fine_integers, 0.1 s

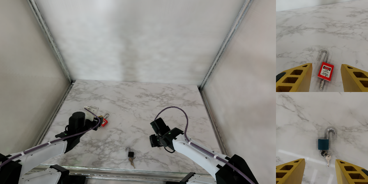R 229 -166 67, 35 10 -93, 27 -96 0, 45. L 334 201 127, 85 -25 -47, -28 -96 0, 41. Camera -86 -49 825, 67 2 -74, 5 -100 2
22936,-16581,6716,-30128,-4200,-5588,4484,33395,20102,12706,25478,-3639,15258,4054

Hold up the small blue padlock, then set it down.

22671,-16497,7108,-30218,-4119,-5340,4445,33783,19443,14307,25053,-3906,15600,4032
